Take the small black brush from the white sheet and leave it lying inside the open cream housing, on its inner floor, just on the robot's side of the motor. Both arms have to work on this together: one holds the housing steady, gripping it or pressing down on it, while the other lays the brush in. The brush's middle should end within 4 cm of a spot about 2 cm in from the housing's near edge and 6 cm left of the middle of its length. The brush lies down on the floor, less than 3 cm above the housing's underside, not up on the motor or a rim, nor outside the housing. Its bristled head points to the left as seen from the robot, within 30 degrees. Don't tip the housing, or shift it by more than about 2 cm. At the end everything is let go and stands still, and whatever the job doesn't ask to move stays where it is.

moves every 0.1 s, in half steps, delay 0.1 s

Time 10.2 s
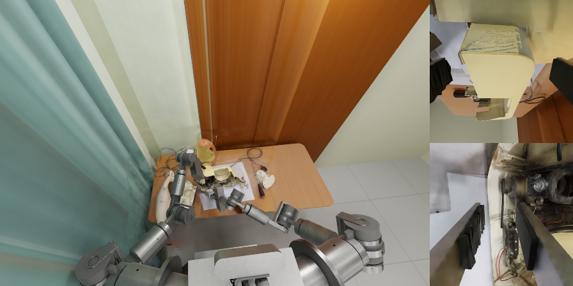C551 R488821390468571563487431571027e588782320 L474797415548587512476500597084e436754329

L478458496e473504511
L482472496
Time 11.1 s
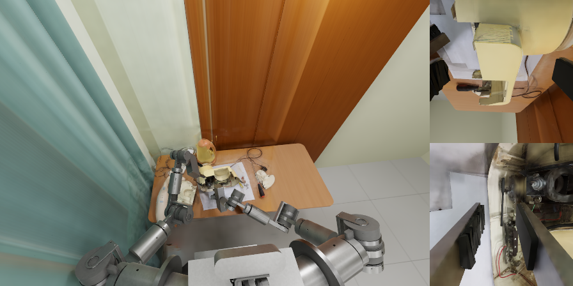C551 R488821390468570563487431571027e589783320 L470789414549586512475501597088e434754331

hold
hold
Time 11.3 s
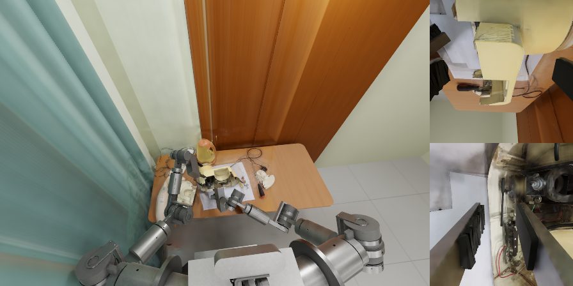C551 R488821390468570563487431571027e589783320 L470789414549586512476501597088e433754331

hold
hold
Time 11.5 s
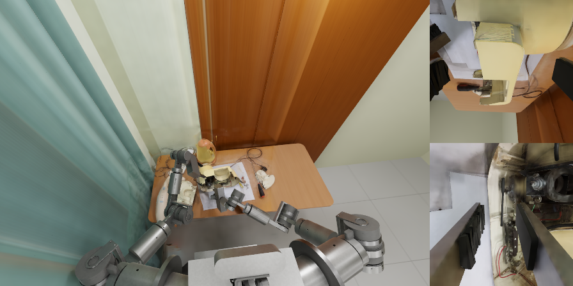C551 R488821390468570563487431571027e589783320 L470789414549586512476500597088e433754331

hold
hold
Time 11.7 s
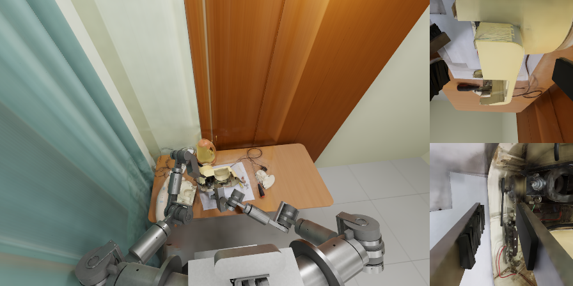C551 R488821390468570563487431571027e589783320 L470789414549586512476500597088e433754331

hold
hold
